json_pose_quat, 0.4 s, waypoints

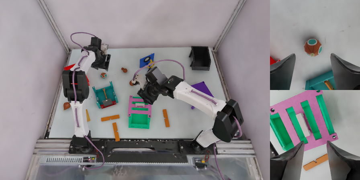R 237 -26 165, 23 53 -82, 91 -41 -1, 41. L 503 263 87, 42 -6 -90, -19 -98 -2, 63. Camera -174 13 968, 50 3 -87, 1 -100 -3
{"right": {"position": [0.237, -0.026, 0.165], "rotation": [0.169, -0.802, -0.516, -0.250], "gripper": 0.041}, "left": {"position": [0.503, 0.263, 0.087], "rotation": [0.010, 0.971, -0.093, 0.218], "gripper": 0.063}}

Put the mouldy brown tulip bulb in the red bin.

{"right": {"position": [0.221, 0.003, 0.168], "rotation": [0.184, -0.701, -0.659, -0.201], "gripper": 0.034}, "left": {"position": [0.494, 0.266, 0.088], "rotation": [0.022, 0.973, -0.123, 0.193], "gripper": 0.062}}
